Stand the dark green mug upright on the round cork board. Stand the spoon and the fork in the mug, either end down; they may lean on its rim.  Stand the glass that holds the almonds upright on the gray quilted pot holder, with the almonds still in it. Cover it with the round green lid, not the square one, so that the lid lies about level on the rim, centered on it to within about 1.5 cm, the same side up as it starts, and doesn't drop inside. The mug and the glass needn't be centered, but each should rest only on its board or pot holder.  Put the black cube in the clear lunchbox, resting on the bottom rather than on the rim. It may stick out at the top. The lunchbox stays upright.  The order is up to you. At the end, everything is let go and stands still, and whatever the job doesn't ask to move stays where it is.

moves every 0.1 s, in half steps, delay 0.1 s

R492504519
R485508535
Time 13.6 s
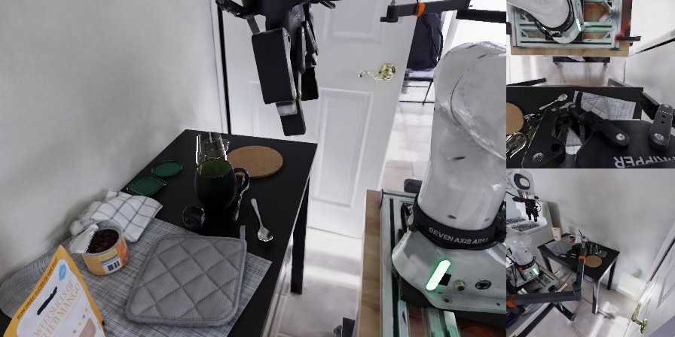C533 R510542334521598497470504405084e615472343

R468518576501500504500
R451526610501500509500
R437534644501500511500
R431540663500500513500
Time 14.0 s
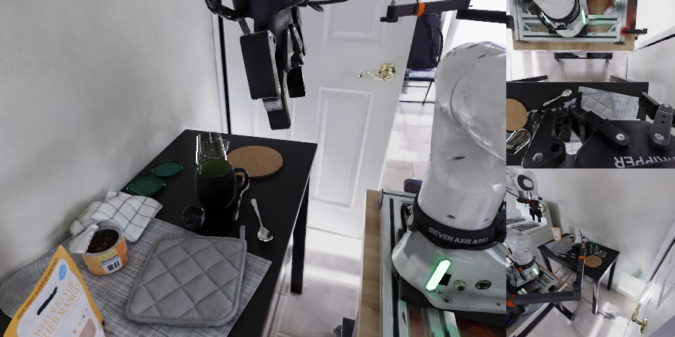C533 R506544343519598497469504405084e612470344

R426542672502500513500
R425544674502500513500
R425544674504500514500
R426542672504498514500
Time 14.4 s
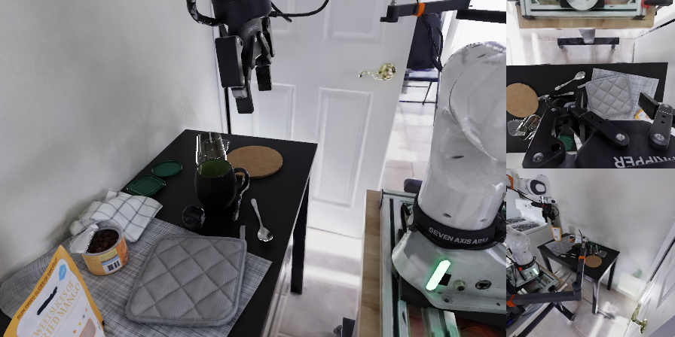C533 R496550368511599498467502406084e605467345

R423540673504498514500
R421536674502498513500
R424532665503498511500
R427528653504498508500
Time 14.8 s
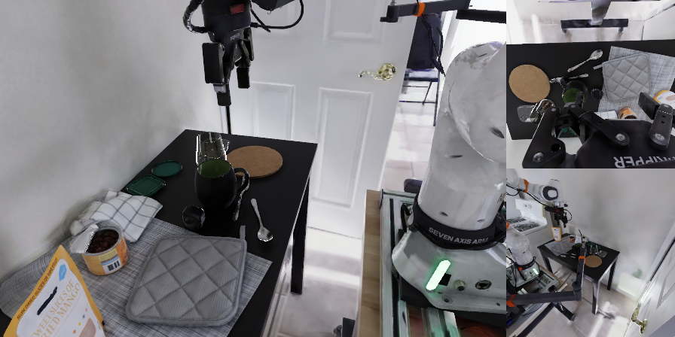C533 R487556389504600499466500406084e595464349

R442522620
R453514592
R467506559
R478498537
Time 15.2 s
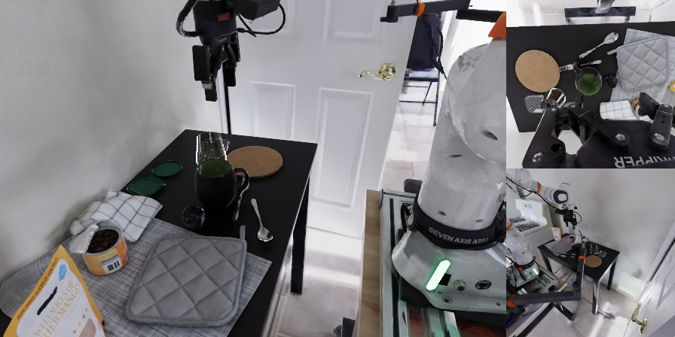C533 R479561407501600499466499406084e582461355

R488492524
R494490519
R497490516
R498492514
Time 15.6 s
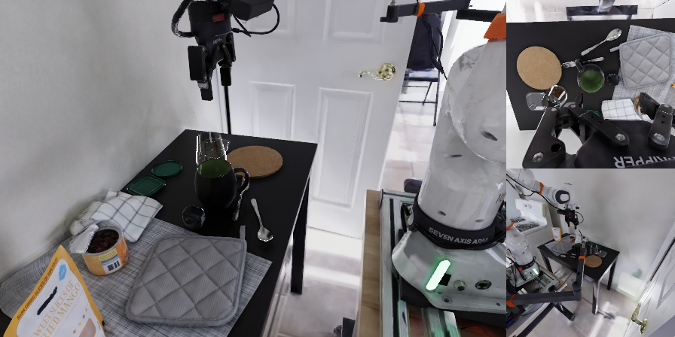C533 R477561410501600499466500406084e578461357

R500496508
R501500504
hold
hold
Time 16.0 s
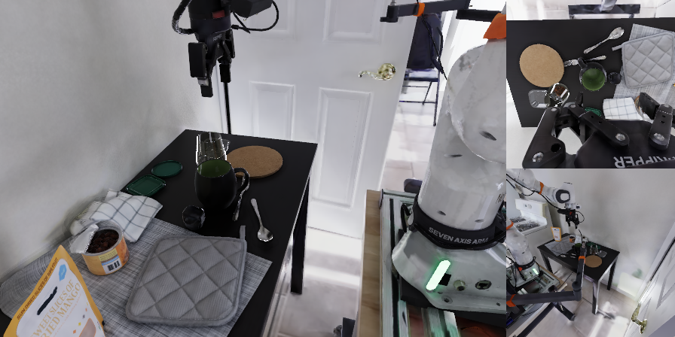C533 R477561412501600500467501405084e578461357

hold
hold
R500518500497500501460
R500534500497502503460
R501572498492504504460
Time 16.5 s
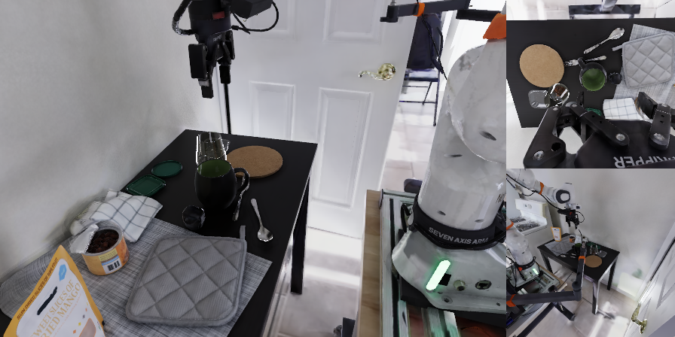C533 R477561412501600500467501405076e578461357

R501604496487506507467
R499638491481508509475
R495660488476512509484
R485658489476512509493
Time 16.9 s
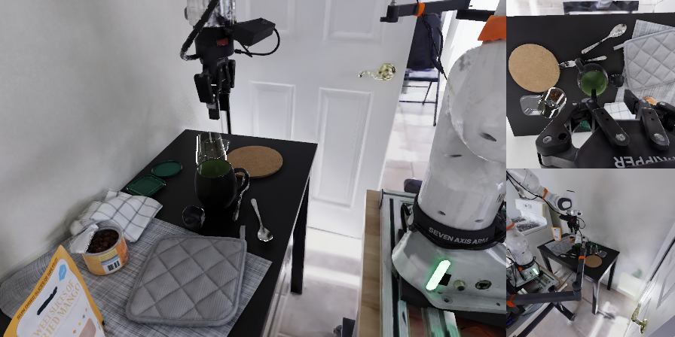C533 R477575413498600496466495406041e572462360

R474648490479512508500
R452606492483510507500
R434568490486508506500
R431538491490506505500
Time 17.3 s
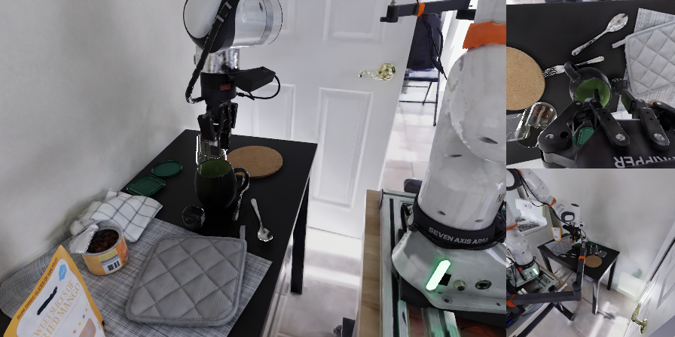C533 R474596412495599487461486409037e560464366

R436524489492504506500
R454514488494504505500
R471508487494502505500
R481502488497502503500
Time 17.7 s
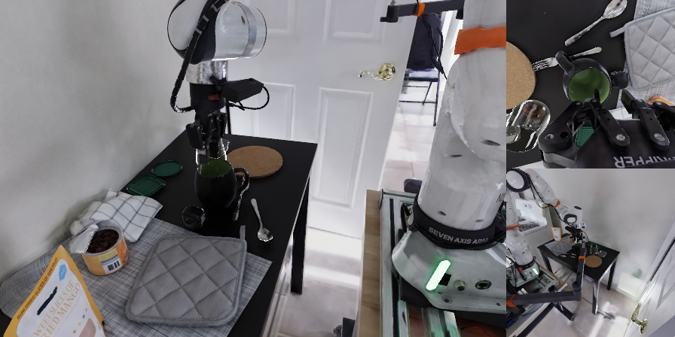C533 R468601412494599484461483410037e552467369

R485498487496502505500
R486496485497502503500
R488496486497502503500
R490496486
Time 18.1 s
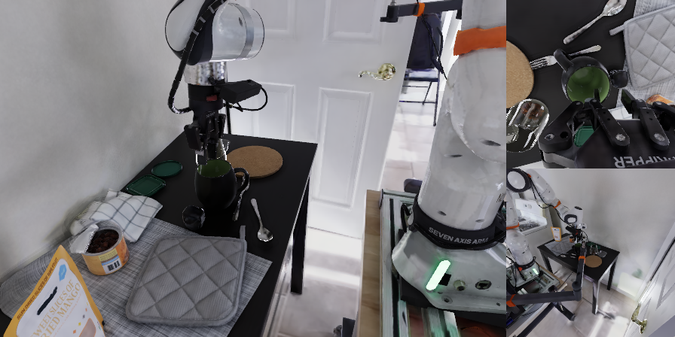C533 R467601412494598484461482410037e551467369

R493498489
R497498495
hold
hold
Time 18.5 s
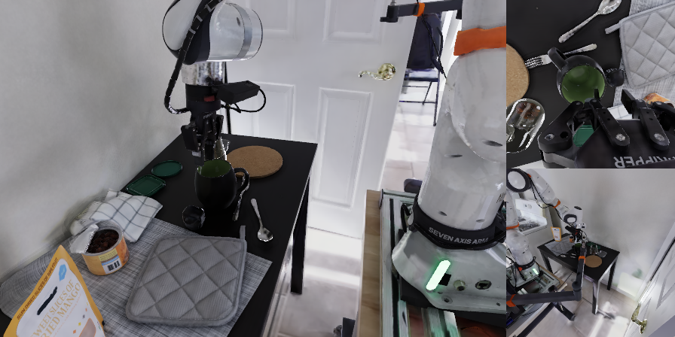C533 R465601411493598483460481410037e551467369

hold
R500510500
R501522498
R498544493
R499566489
R498576487
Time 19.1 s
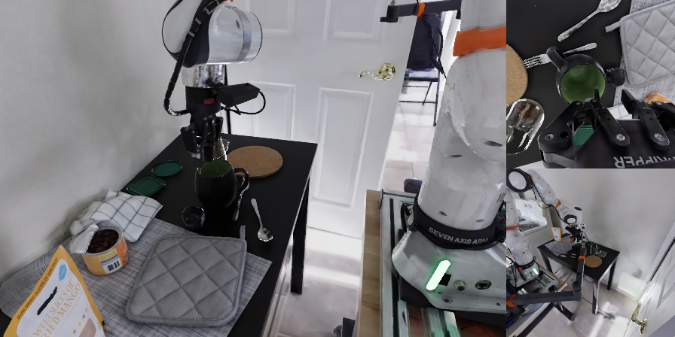C533 R465603411492598483460481410037e549468370

R500578487
R499562489
R500548492
R500526494
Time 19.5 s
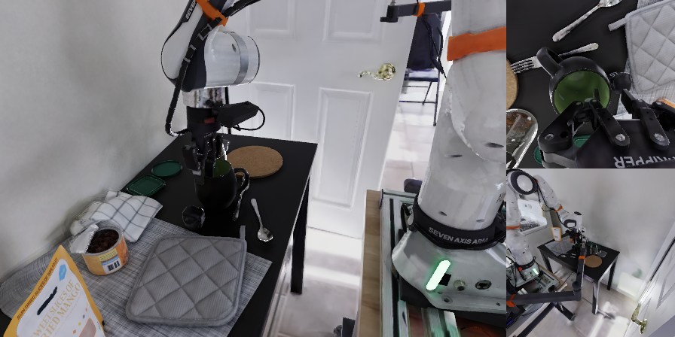C533 R464613409492598483460481410037e543470371

R501512498
R501504498
hold
hold
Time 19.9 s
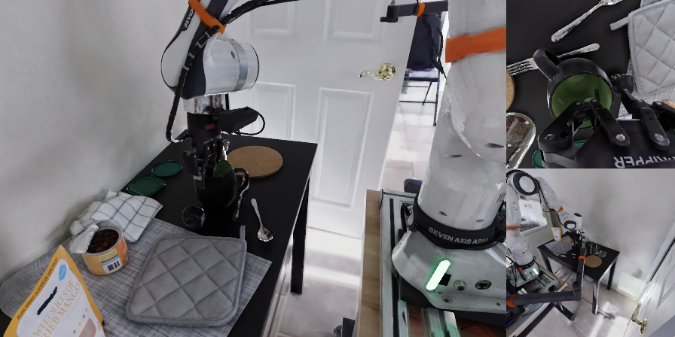C533 R464615409493598483460481410037e541471372

R501502498499500502462
R501502498500500500462
R501502498500500500465
R503502499500500500475
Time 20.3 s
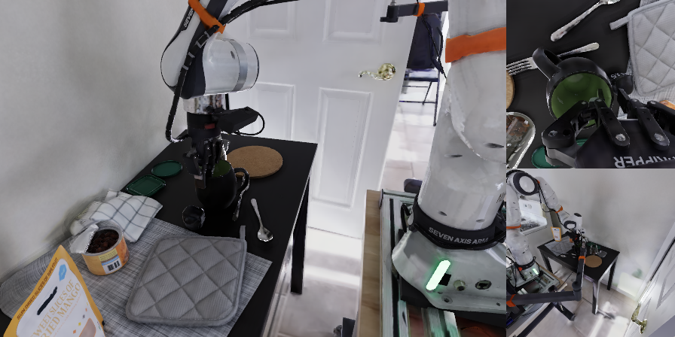C533 R464615409492598483460481410021e541471372

R503502499500500500483
R502502501500500500492
R502502501500500500493
R502502501500500500493
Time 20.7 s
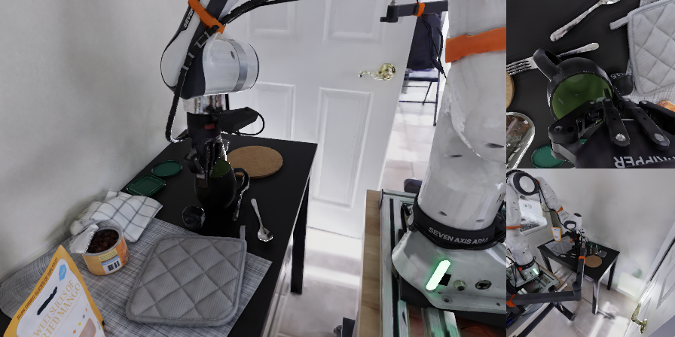C533 R464615408492598483460481410007e542471372

R502502501500500500493
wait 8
R505482506
R509462511
R526430544
R541398576
R583386603
R616386618
R620412633
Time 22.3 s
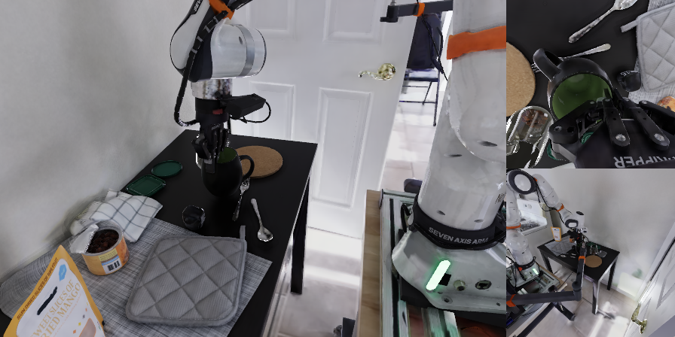C533 R470608419492598483459481411007e547469373

R611438641
R572470652
R533492663
R511526641499496496493
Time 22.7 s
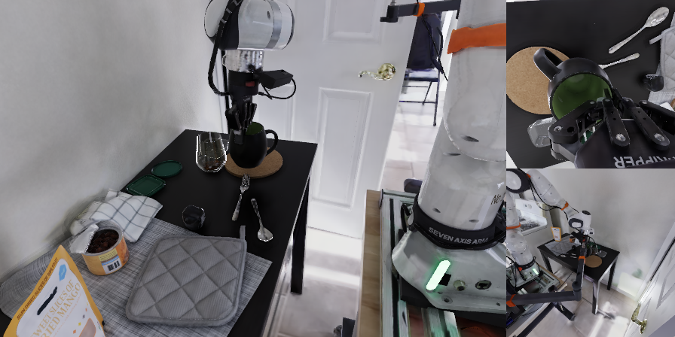C533 R486602440490598483459481411007e553468376

R504560616497498495493
R497566570495498494493
R493556542
R485524527
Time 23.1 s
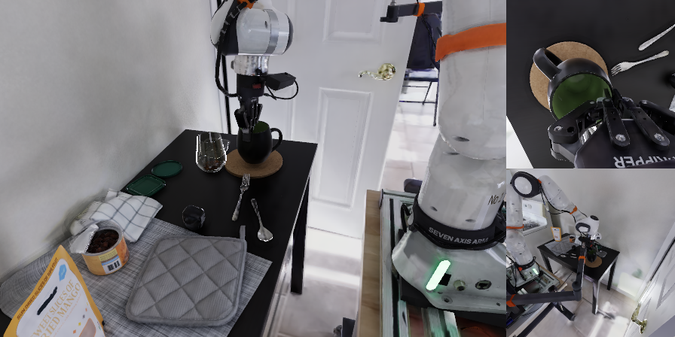C533 R490611454492598483459481411007e546474385

R500500500
hold
hold
hold
R500500500500500500540
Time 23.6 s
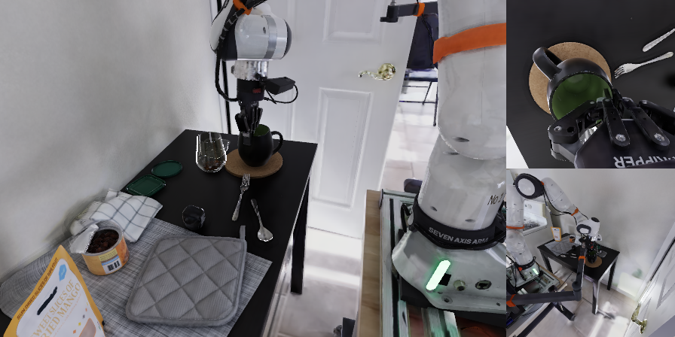C533 R490613454492598482460480411007e544475387

R500500500500500500540
R500500500500500500540
R497496501500500500540
R497494503500500500540
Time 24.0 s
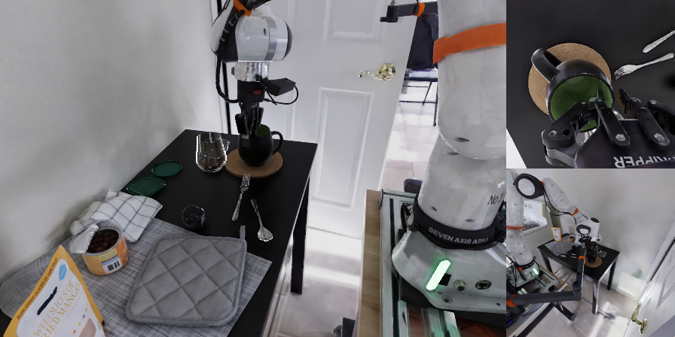C533 R490614454493598482460481411029e544475387

R497494503500500500540
R497494503500500500540
R497494503500500500533
R497494503500500500525
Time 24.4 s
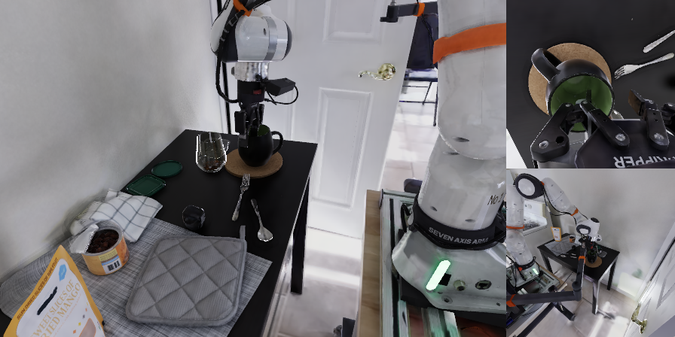C533 R490614454493598482460481410063e544475387

R499496502500500500517
R500496500498500499508
hold
hold
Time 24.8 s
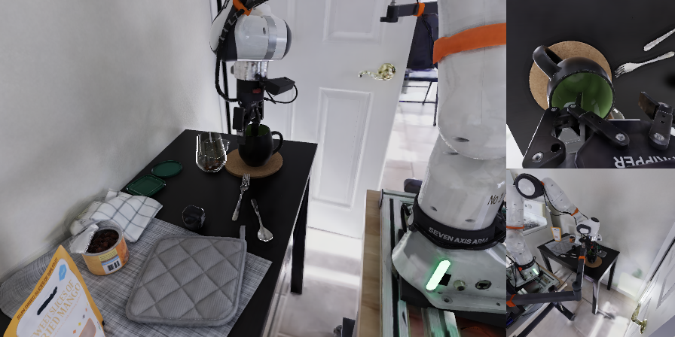C533 R489613455492598483460481410084e544475387

R503498497
R503500497
hold
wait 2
R501482504
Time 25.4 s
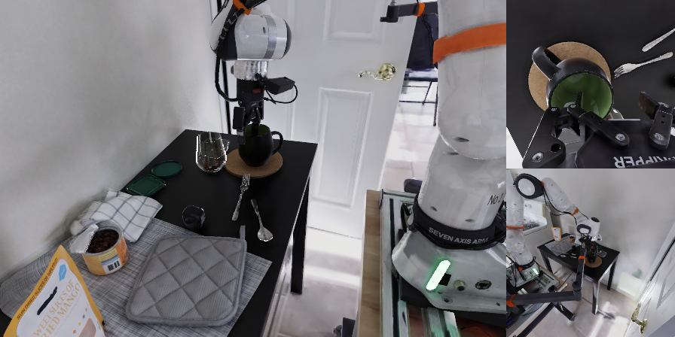C533 R490613454492598482460480411084e544475387

R502466507
R483440514505502497500
R466418517509502497500
R423424518519502491500
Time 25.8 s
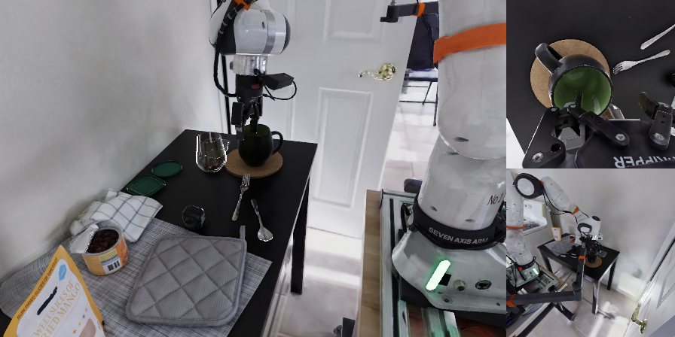C533 R488609456492598482460480411084e544475386

R386442517527500487500
R370472514528500485500
R366500513528500485500
R396524518521502488500
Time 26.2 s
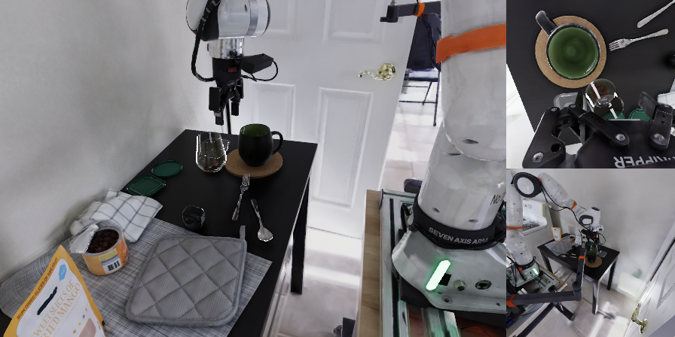C533 R473598458495600492460491409084e543475383

R423538524516502490500
R456536526511502493500
R478526525508502496500
R488516519507502498500
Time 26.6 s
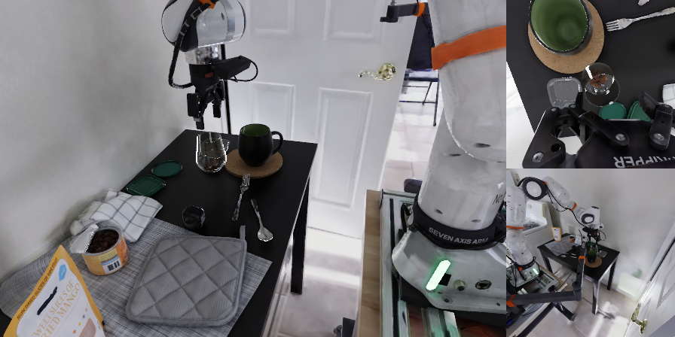C533 R463601459499600497459497409084e536479384

R491508514507500498500
R494504513507500498500
R495504511507500498500
R495506509
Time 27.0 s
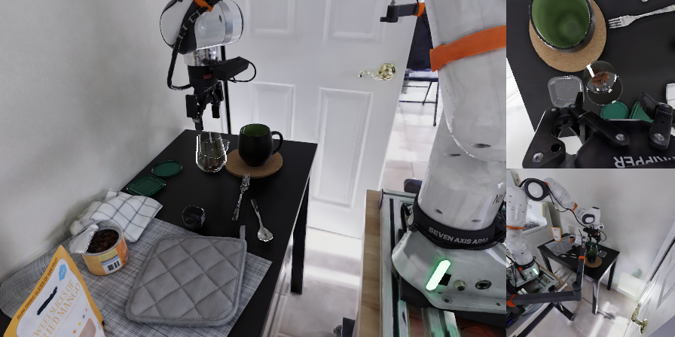C533 R462602460500600498459498409084e534480384

R494508506
R495506503
R496504499
R497500497
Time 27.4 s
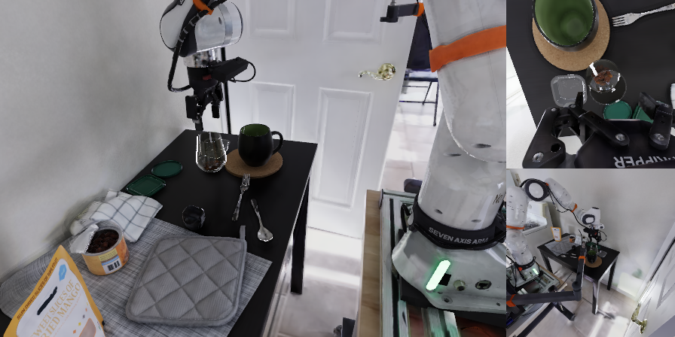C533 R462603461500600500459500409084e534480385

hold
hold
hold
hold
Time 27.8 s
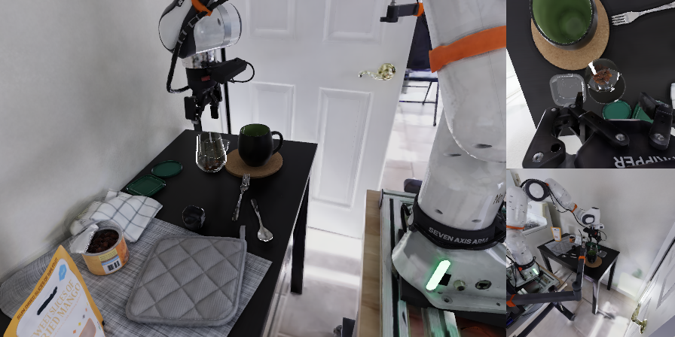C533 R461603461500600500459500409084e533481385

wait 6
R501514498
R501528498
R501552498
R498574499
R496576499
R495568496
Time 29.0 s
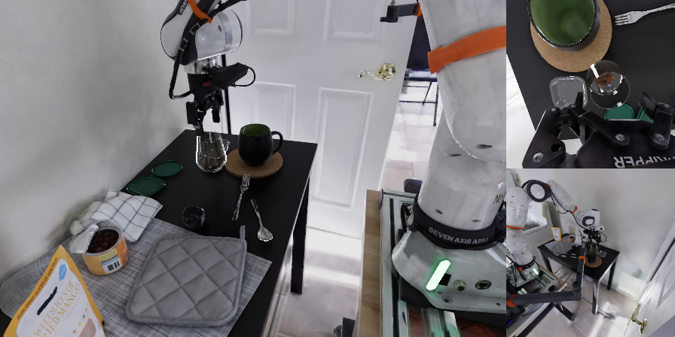C533 R462608461501600501459501409084e532482385

R493546496
R491524495496502505500
R491510495496502505500
R491506495496502505500
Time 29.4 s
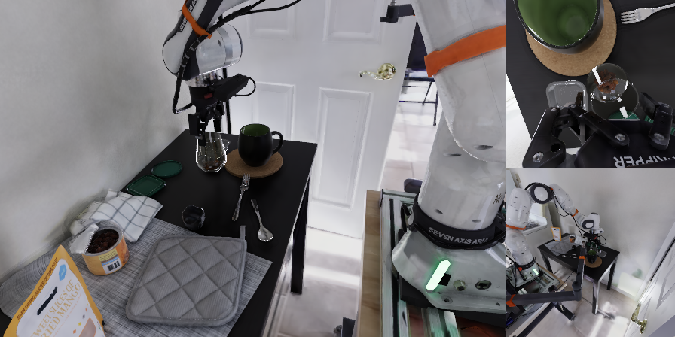C533 R462614461503600502459503409084e529485387

R491506495496502505500
R491506495496502505500
R493506496496500505500
R494506498
